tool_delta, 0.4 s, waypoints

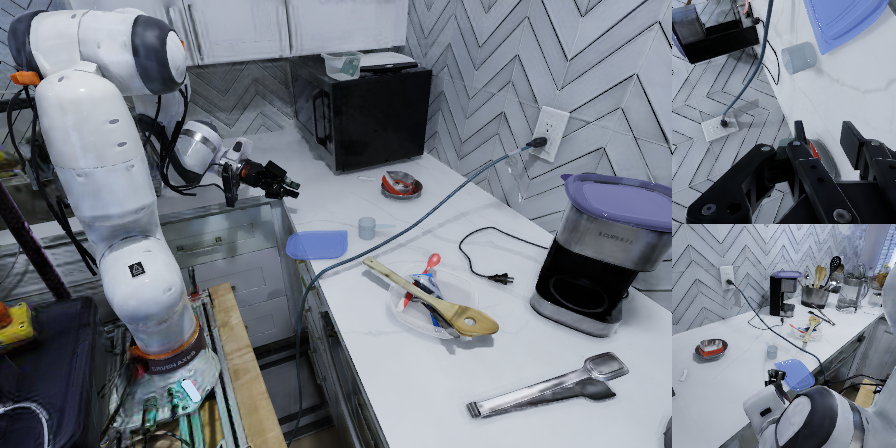R -134 445 827, 92 29 -26, -19 92 35, 35. Camera 544, -2 56 83, 100 4 0

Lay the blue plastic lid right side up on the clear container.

R603529468520477475499
